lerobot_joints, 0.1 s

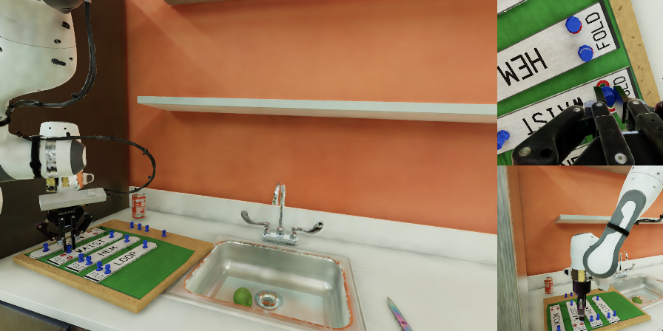R joints 7 16 27 -140 -17 154 -17, 395 293 173, 2 1 -100, -89 45 -1, 12. Camera -78 -368 532, 95 28 -16, 29 -96 5
{"j1.pos": 7.0, "j2.pos": 16.1, "j3.pos": 27.4, "j4.pos": -139.7, "j5.pos": -16.6, "j6.pos": 154.2, "j7.pos": -16.9, "grip.pos": 15}

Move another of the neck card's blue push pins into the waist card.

{"j1.pos": 7.2, "j2.pos": 17.0, "j3.pos": 27.1, "j4.pos": -139.2, "j5.pos": -16.9, "j6.pos": 154.4, "j7.pos": -16.7, "grip.pos": 0}
